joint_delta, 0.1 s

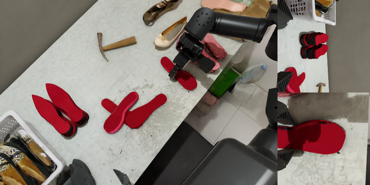R joints -46 -68 61 -90 50 -67 51, 348 -340 14, 1 8 -100, -6 100 8, 57. L joints 72 8 10 -142 10 -8 -7, 261 232 145, 94 -15 -29, -15 -99 2, 108. Camera 235 46 958, 18 -18 -97, -72 -69 0

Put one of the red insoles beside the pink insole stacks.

R383480654485497543454484
